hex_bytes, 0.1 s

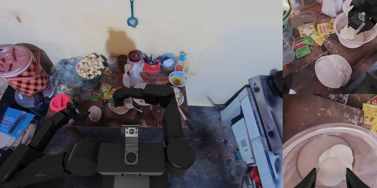R -161 1114 578, -20 97 15, -23 -20 95, 40. L -359 991 474, 49 57 66, 80 0 -60, 99. Camera 1219, 1 86 51, 100 -1 0

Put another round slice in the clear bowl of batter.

7FA7EF8398018077EFA0880080080080080080001F
